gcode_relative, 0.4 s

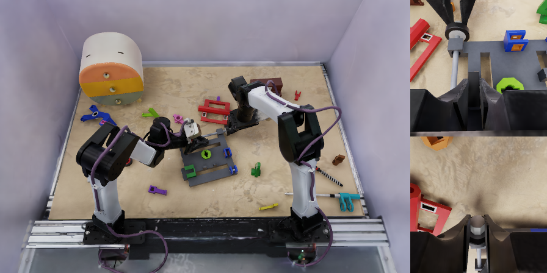R 391 -107 35, 8 -1 -100, -96 -27 -7, 18. L 325 11 56, 28 -93 -25, -96 -27 -7, 14. Camera -162 13 966, 49 -1 -87, -1 -100 0

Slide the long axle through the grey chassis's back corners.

T1 G91 G1 X-0.6 Y1.6 Z0.2 A-0.1 B-0.1 C0.1 S0.0
T2 G91 G1 X0.0 Y0.0 Z0.0 A-0.1 B-0.1 C-0.1 S0.0
